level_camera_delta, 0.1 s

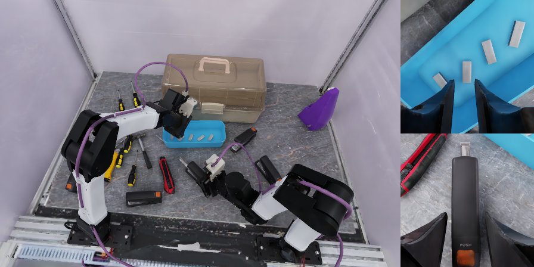R 21 806 344, -68 33 65, 69 0 72, 47. L -72 801 537, 32 85 43, 80 0 -61, 23. Camera 854, 1 83 55, 100 -1 0

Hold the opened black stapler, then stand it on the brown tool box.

R500500500500500500501 L499502498499500500501
